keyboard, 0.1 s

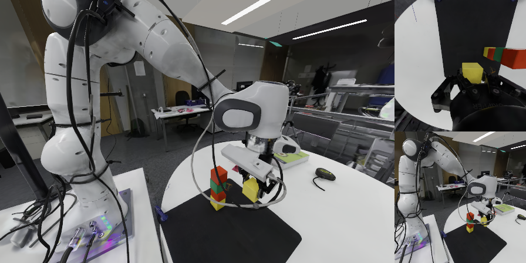R 180 349 326, 0 100 1, -52 -1 85, 50. Camera 540, -1 37 93, 100 3 0

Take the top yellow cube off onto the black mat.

> d2 f14 s1 x40
